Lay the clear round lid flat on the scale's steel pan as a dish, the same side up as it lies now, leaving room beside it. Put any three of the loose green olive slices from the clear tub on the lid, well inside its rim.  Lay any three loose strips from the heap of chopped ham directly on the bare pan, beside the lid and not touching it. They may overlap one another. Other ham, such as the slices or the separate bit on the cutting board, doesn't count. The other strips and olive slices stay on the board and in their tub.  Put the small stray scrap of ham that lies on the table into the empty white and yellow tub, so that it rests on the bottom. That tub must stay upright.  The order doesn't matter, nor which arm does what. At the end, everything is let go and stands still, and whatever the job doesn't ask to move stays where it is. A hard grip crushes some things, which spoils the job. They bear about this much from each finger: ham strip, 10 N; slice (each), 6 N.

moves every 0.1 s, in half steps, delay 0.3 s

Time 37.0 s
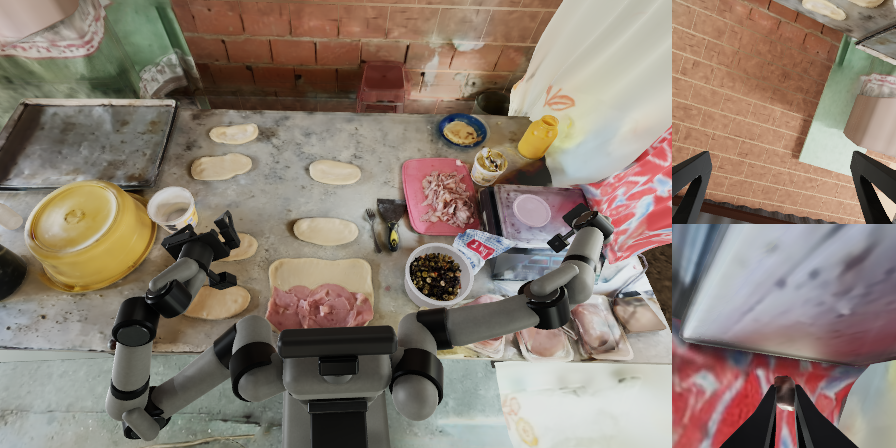C559 R691735392558573536448499586011e607679313 L436664354496535594407533484089e405712266

R510510494
R512508497
R510512494500500498500
R508518492e496510510
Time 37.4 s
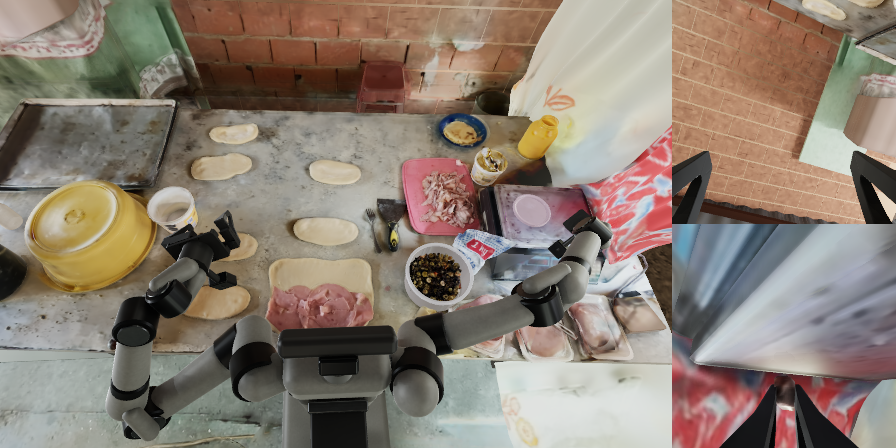C559 R694739391559573536448500586011e606683315 L436664354496535594407533484089e405712266

R506512494
R508502496
hold
hold
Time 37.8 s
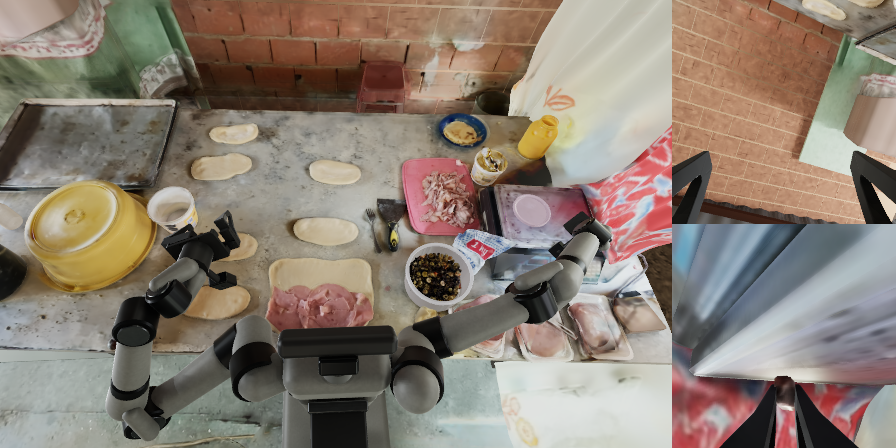C559 R695741390558573536448499585011e605686318 L436664354496535594407533484089e405712266

hold
hold
R500498500500502500518
R500498500500502500518
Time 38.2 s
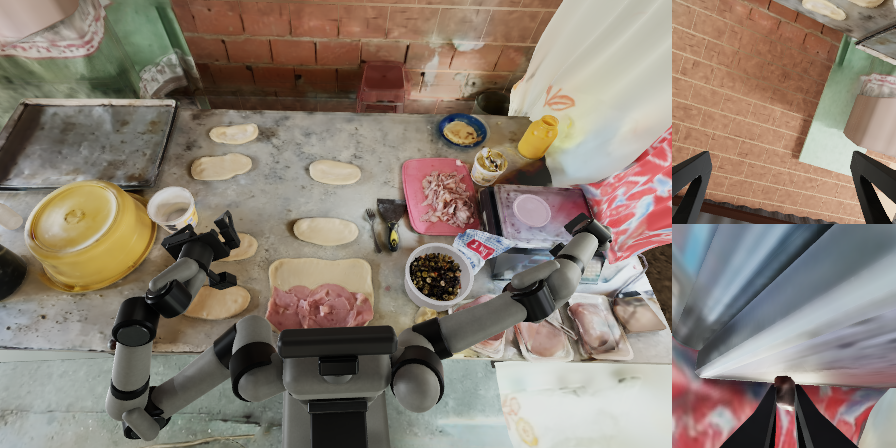C559 R695742390559572536448500585011e605686319 L436664354496535594407533484089e405712266

R502500498500502498512
hold
R504500494
R506502492
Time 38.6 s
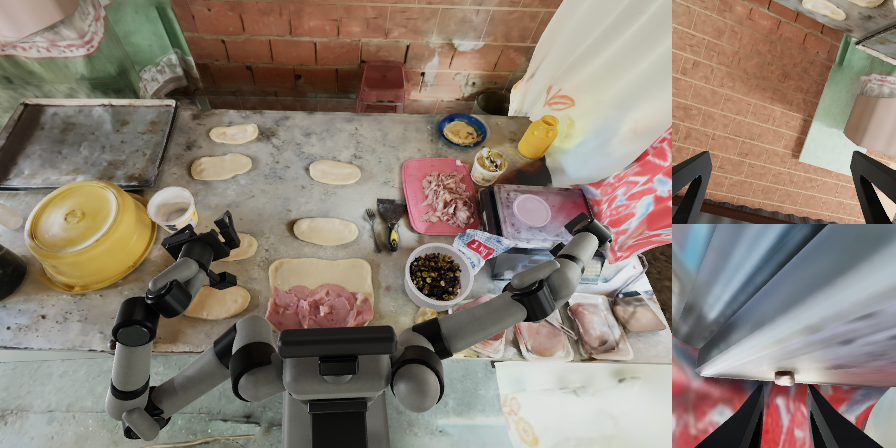C559 R695742390559572536448500586026e605686319 L436664354496535594407533484089e405712266

R502500494
R474482509494494506500
R451458524492488510500e502446492
R438460539494486510500
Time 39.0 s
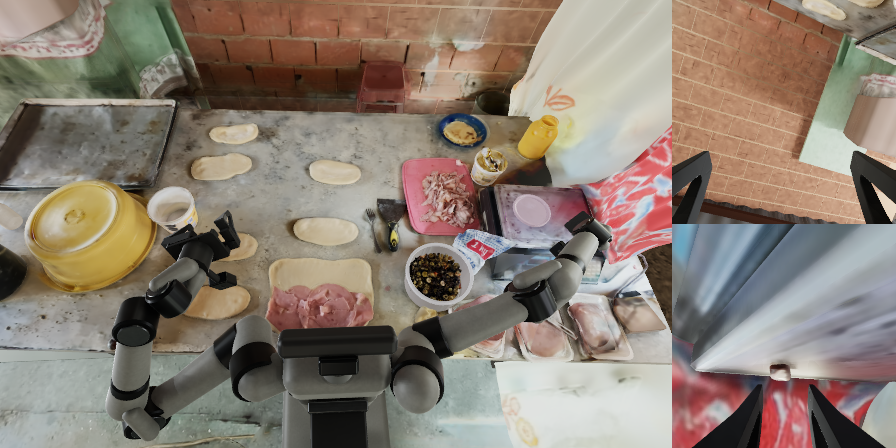C559 R695741390560571536449499586028e605685318 L436664354496535594407533484089e405712266

R430482545496486510500
R430508533489488512500
R455512516492492508500
R453508524494494508500
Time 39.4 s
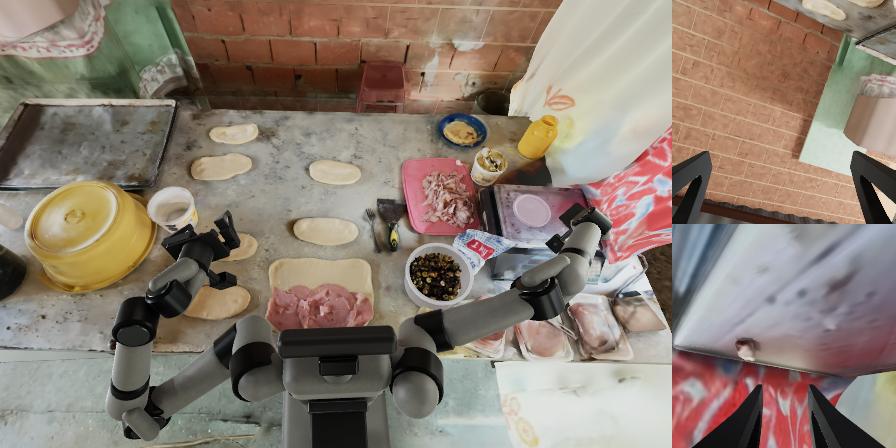C559 R686735395553576537443501582028e605678317 L436664354496535594407533484089e405712266

R438504535494494508500
R426500547496492510500
R449502530496494508500
R451498528496494506500
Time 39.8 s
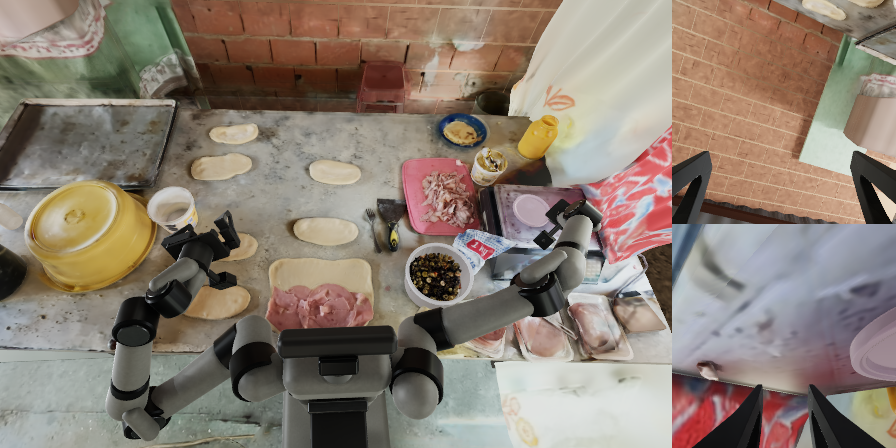C559 R677738399547581534439502579028e604676319 L436664354496535594407533484089e405712266

R443502529496496506500
R428500539496496508500
R448494534498496506500
R449492532498496504500
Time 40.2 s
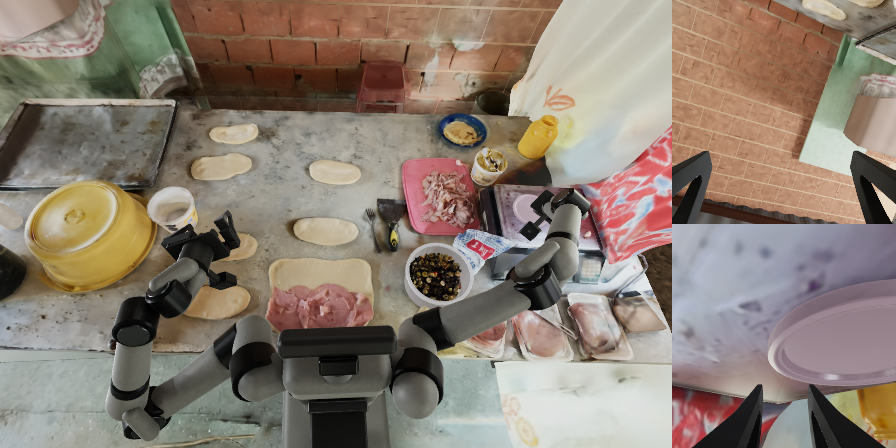C559 R667738405542584533436502577028e602674322 L436664354496535594407533484089e405712266

R441502527498498506500
R428504535498496506500
R451496528
R449494528500498502500
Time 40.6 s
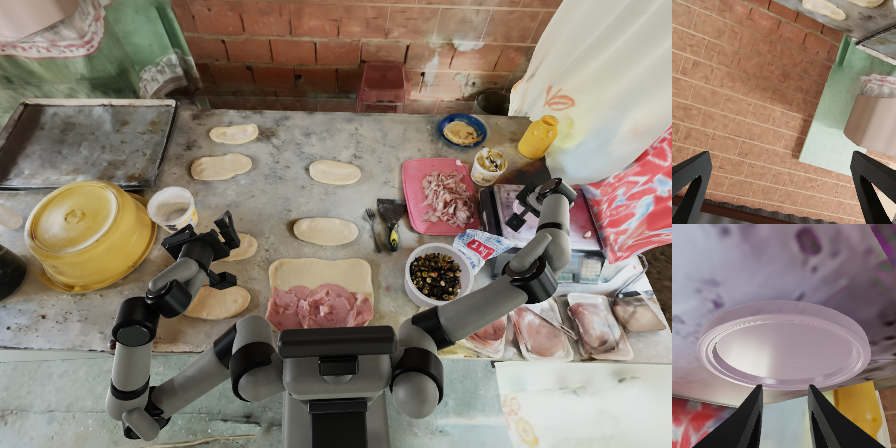C559 R657737411539586532435501576028e600672324 L436664354496535594407533484089e405712266

R437502527
R425506531498496504500
R445498524e496498504
R451502520e500500498
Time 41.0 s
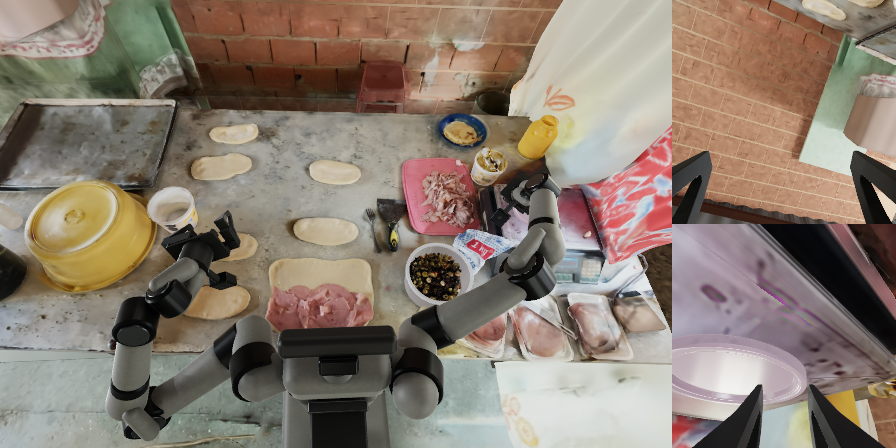C559 R645739415536588530434501576028e598670325 L436664354496535594407533484089e405712266

R441518515500500502500
R427530513498498506500
R449514512
R454520510500496500500
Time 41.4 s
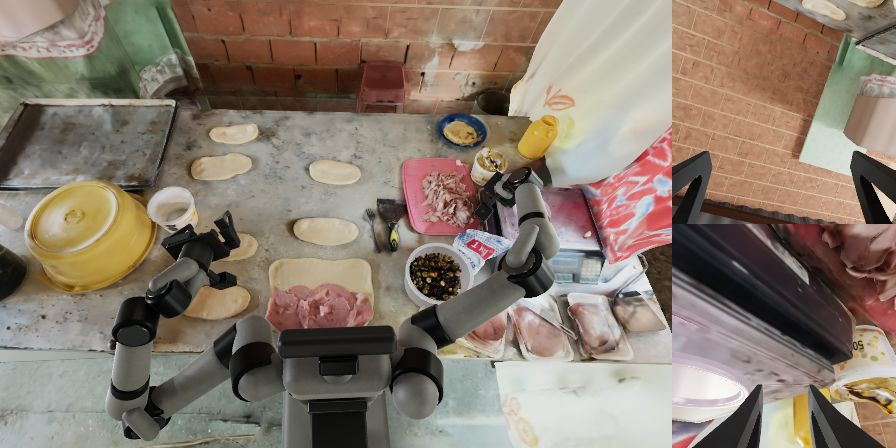C559 R633739421535589531433500574028e597668326 L436664354496535594407533484089e405712266

R443532511
R433538511498496502500
R454528506
R474528507
